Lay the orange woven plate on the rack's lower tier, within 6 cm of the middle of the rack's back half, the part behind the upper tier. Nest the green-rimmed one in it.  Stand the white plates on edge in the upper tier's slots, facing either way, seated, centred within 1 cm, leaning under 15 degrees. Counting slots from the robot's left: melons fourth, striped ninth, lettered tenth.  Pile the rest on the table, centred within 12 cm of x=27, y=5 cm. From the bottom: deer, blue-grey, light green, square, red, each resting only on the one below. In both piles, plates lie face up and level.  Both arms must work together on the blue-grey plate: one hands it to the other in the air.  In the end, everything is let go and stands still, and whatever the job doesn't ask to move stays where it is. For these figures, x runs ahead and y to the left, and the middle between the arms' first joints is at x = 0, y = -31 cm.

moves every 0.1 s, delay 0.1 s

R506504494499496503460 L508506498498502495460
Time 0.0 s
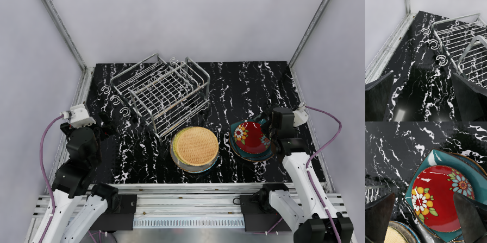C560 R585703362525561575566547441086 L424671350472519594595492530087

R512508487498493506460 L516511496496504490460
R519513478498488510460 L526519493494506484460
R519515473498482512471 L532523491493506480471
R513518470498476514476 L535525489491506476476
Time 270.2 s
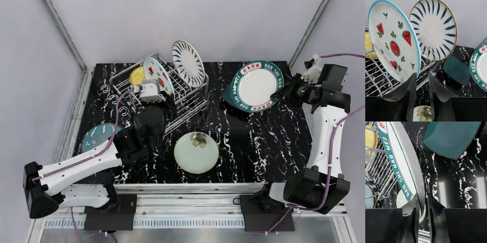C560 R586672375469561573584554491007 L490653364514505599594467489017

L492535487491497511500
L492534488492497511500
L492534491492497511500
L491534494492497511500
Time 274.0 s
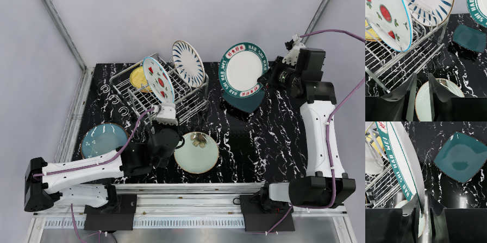C560 R571658385473552581593537507007 L495670351521518596598493480017

R490469539516511484493 L506533483498506526500
R490466539517511484493 L505532483499506526500
R487464538518511483493 L504532483499506526500
R485465537519511483493 L503531483500506525500
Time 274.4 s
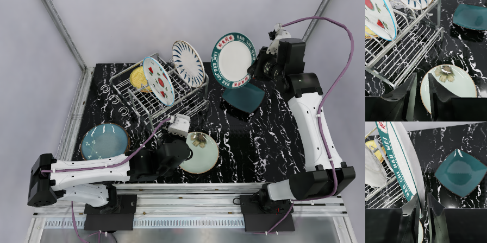C560 R561652394479546586597524511007 L500679344525525593595512471017

R482465536519510482493 L503531483500506525500
R493472529516510486493 L499524489501503521500
R492472527516511487493 L499523490501503521500
R489472525516511487493 L499523490501504521500
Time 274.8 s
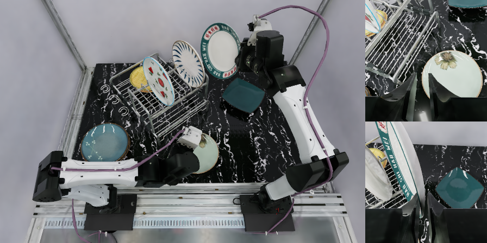C560 R550647399482540590598510516007 L503686339527530591590525465017

R480469525518511485493 L501524487501505522500
R483471523516509488493 L500519489501504519500
R481474519516509489493 L500519489501505519500
R483476517515510489493 L502519488501505520500
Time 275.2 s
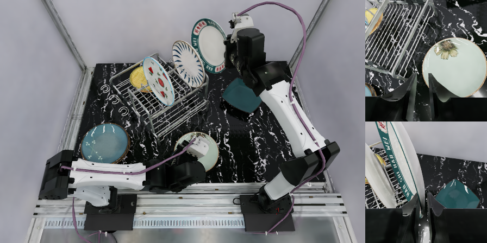C560 R539644403483534593598498519007 L505693335528535589583538459017

R479476516516510488493 L504520485501506521500
R472478514516509488493 L508526481501508525500
R467481510515508488493 L510527479501510526500
R481482509513509491493 L508517485501507520500
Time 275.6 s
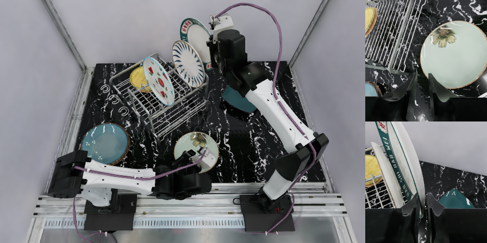C560 R527643404485528595597484520007 L507702329528540587571552453017

R496482508511510495493 L508519483501508521500
R507481507510510499493 L509521481500509523500
R512480507509510501493 L513526476500512526500
R512481507508511501493 L513532473499513530500
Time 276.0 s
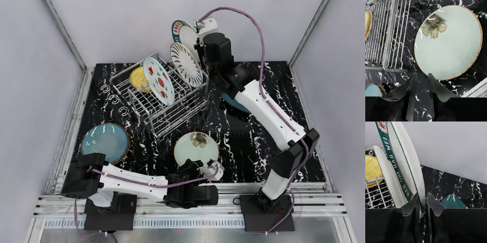C560 R523643405485525596595478520007 L511710323528545585557564448017

R512483506507510501493 L511531475499513531500
R511484506507510501493 L510529477499513531500
R510484506507509502493 L508525481499512530500
R510484506507509502493 L506523485499512530500
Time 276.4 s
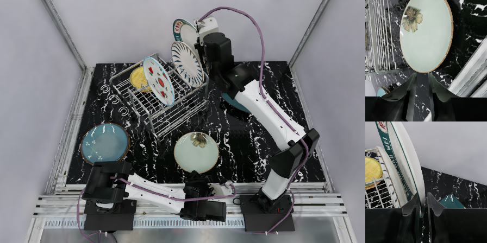C560 R524642405487525596595477519007 L515720315526553581532574441017

R509484506507509502493 L503519492500511529500
R509484506507509502493 L500517498500509527500
R509484506507509502493 L498513505500506523500
R509484506507509502493 L498511509500503520500
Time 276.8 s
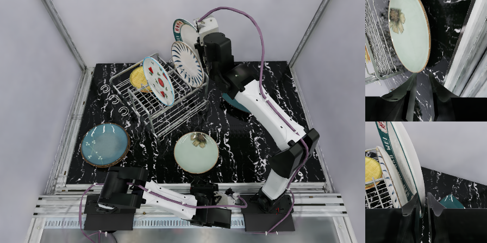C560 R524642405487525596595477519007 L517727313520559578511578439017

R509484506507509502493 L498506509500502515500
R509485505506508502493 L497505512500500512500
R507488504505507501493 L496504513501499510500
R507494503503506500493 L497504513501498509500
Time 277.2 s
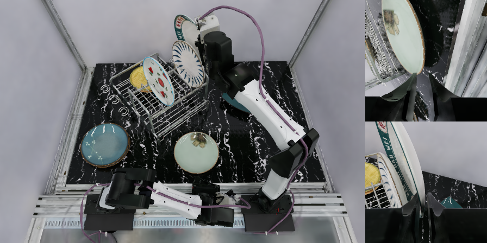C560 R524639406489520597597479515007 L517730314517561578504578438017

R507499502501505499493 L497504511501498508500
R506502502500504499493 L498503511501498508500
R506503502500504499493 L498502511501498507500
R506503502500504499493 L498503511500498507500
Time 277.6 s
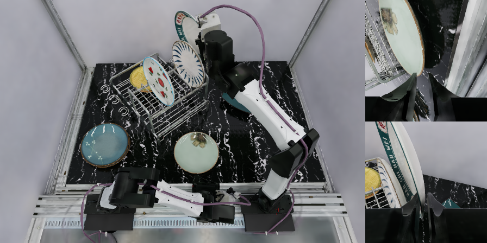C560 R525638406490518598597479514007 L517732316514561578503579438017

R506503502500504499493 L498502510500498507500
R506504501500504498493 L498500507500499506500
R506504501499504498493 L499498505501500506500
R506505501499504498493 L498498504501500506500
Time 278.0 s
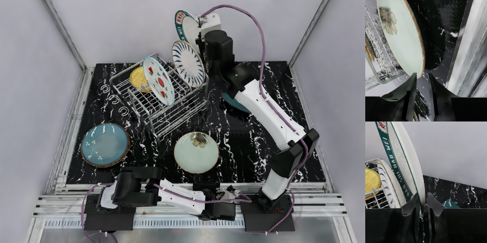C560 R525637406490518598597479513007 L517733318512561578504579438017

R505505501499503498493 L498498504501500506500
R504505501499503498493 L498498504501500506500
R504505501499503498493 L498497504501500506500
R504505501499503499493 L498497504501500506500
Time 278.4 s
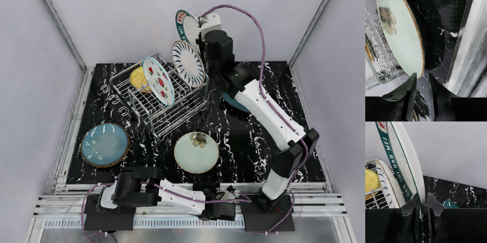C560 R525637406491517598597479512007 L517733318511561578503579438017

R504505501499503499493 L498498504500500505500
R504505501499503499493 L496498504500500505500
R504505501499502498493 L497498504500500505500
R503505501499502498493 L497498504500500505500
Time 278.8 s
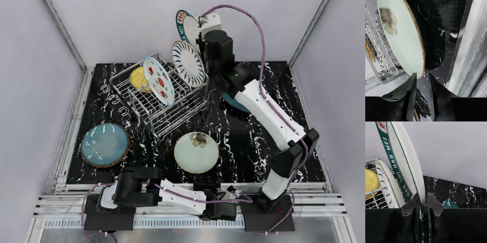C560 R525637406491517598597479512007 L517732318511561579502579438017

R503505501499502498493 L497498504500500504500
R503505501499502499493 L497499504500500504500
R503505501499502499493 L497499504500499504500
R503505501499502499493 L497499504500499504500
R503505501499502499493 L497499504500499504500
R503505501499502498493 L497499504500500504500
R503505501499502498493 L497499504500500504500
R503505501499502498493 L497499504500500504500
R503505501 L497499504500499504500
R503505501 L497499504500499504500
R503505501 L498499503500499503500
R502505501 L498499502
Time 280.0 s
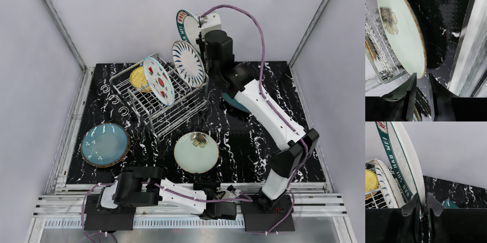C560 R526637406492517598597479512007 L517732318510561579501579439017

R502505500 L498499502
R502505500 L498499502
R501505500 L498499502
R501505500 L498500502
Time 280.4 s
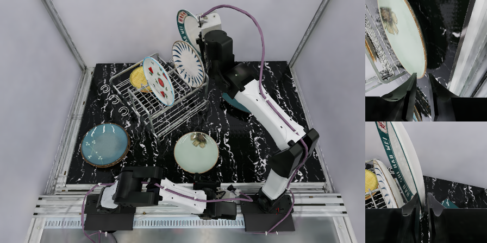C560 R526637406493517598597478511007 L517732318510561579501579439017

R500511500497501498493 L498502503500500504500
R499518500496500496493 L499505504500499504500
R498526500494500494493 L500508506500498504500
R497534500493499491493 L501510507500498504500
R496541500492499490493 L500509509500498504500
